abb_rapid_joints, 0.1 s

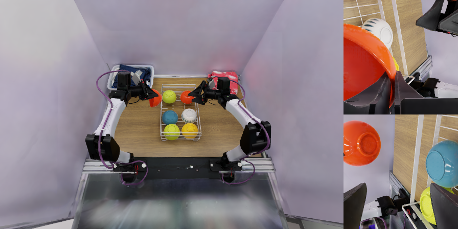R joints 10 89 67 -9 -48 51, 364 -88 245, 43 84 -34, 6 -41 -91, 70. L joints -6 82 77 -31 45 -38, 345 131 291, 49 -77 -42, -15 -55 82, 6. Camera -165 49 952, 49 -1 -87, -1 -100 1
T_ROB_R: MoveAbsJ [10.4,88.7,66.8,-9.2,-48.1,51.3], vmax, fine, tool0;
T_ROB_R: g_MoveTo 69.9;
T_ROB_L: MoveAbsJ [-6.2,82.2,77.2,-30.8,45.4,-38.0], vmax, fine, tool0;
T_ROB_L: g_MoveTo 6.1;

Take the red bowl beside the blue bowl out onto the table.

T_ROB_R: MoveAbsJ [12.0,94.6,78.6,-23.7,-40.3,37.5], vmax, fine, tool0;
T_ROB_L: MoveAbsJ [-3.5,87.7,84.8,-47.2,36.8,-20.6], vmax, fine, tool0;
T_ROB_L: g_MoveTo 0.0;
